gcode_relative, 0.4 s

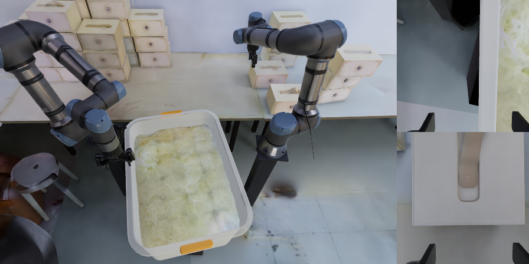R 563 -371 151, 1 -14 -99, -99 -14 1, 87. L -290 262 167, -1 0 -100, 30 -96 0, 88. Camera -777 -98 1057, 63 3 -78, 8 -100 2

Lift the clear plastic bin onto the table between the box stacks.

T1 G91 G1 X0.0 Y0.0 Z0.0 A0.0 B0.0 C0.0 S87.6
T2 G91 G1 X2.1 Y-2.4 Z-0.9
